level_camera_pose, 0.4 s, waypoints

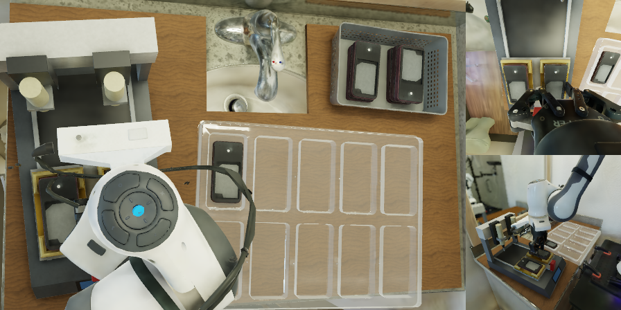R 14 768 -22, -1 100 0, 99 1 11, 54. Camera 868, 23 97 7, 97 -23 0
R503692245499600500599501511054

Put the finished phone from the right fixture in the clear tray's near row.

R506683243500600500597500477014
